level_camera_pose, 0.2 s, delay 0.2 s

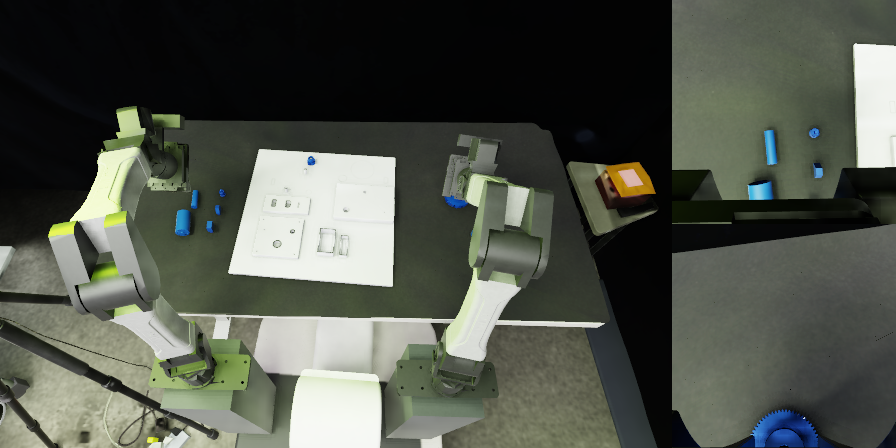R 307 852 614, 13 71 69, 98 1 -20, 51. L -361 751 555, 1 83 55, 100 0 -2, 29. Camera 878, -1 85 52, 100 1 0
R577713403513571569598501480051 L410688389501583555600500498029

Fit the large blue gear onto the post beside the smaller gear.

R577713403513571569598501480000 L410688389501584555600500498028
